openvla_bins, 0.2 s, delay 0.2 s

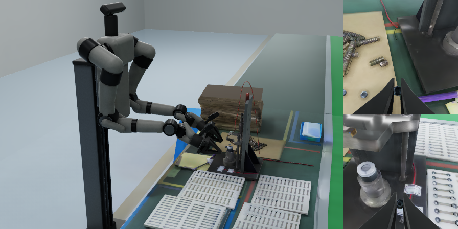R 210 165 1799, 90 44 -1, -17 32 -93, 8. L 241 127 2004, 74 59 -31, -56 29 -78, 8. Base. Camera 868, 0 -94 -34

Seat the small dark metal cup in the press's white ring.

128 143 96 126 135 133 0 121 116 96 121 132 120 0 128 128 127
